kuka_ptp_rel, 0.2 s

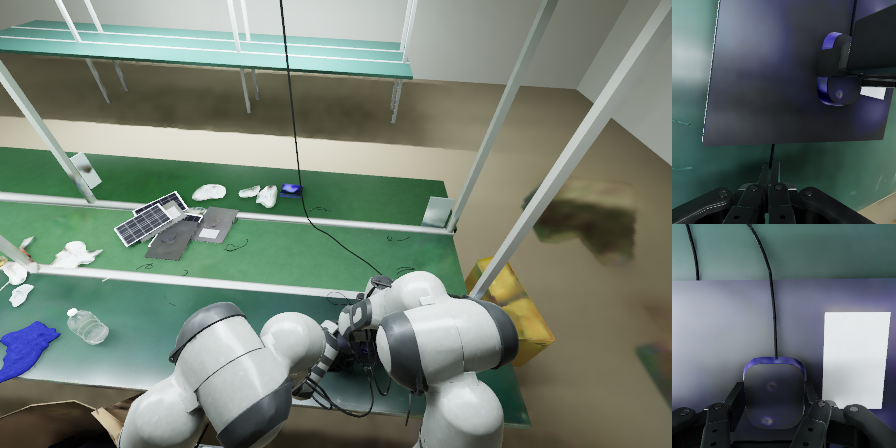R joints 16 18 -2 -144 6 157 7, 425 -180 27, -8 -1 -100, -1 -100 1, 53. L joints -70 26 24 -138 -109 146 42, 326 -118 22, 0 -59 -81, 17 -80 58, 2. Camera -53 -59 1114, 70 3 -71, 8 -100 4

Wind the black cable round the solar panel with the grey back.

R: PTP_REL {A1 -0.56, A2 -0.87, A3 0.29, A4 0.08, A5 0.50, A6 -0.68, A7 -0.74}
R: GRIP(13.6)
L: PTP_REL {A1 -0.43, A2 -0.77, A3 0.30, A4 -0.27, A5 0.83, A6 0.42, A7 1.37}
L: GRIP(0.0)
